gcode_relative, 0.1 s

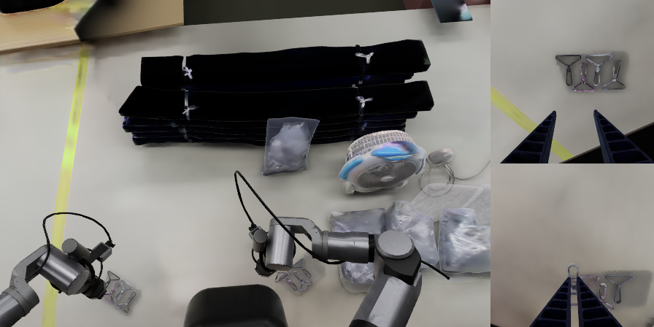R 292 -137 61, 5 5 -100, 53 -85 -2, 9. L 267 397 106, 4 2 -100, -59 -81 -4, 50. Camera 50 -44 1299, 44 -2 -90, -8 -100 -1

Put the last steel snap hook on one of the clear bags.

T1 G91 G1 X-1.4 Y-13.8 Z0.3 A0.1 B-0.1 C0.9 S0.0
T2 G91 G1 X0.0 Y0.0 Z0.0 A0.0 B0.0 C0.0 S50.5
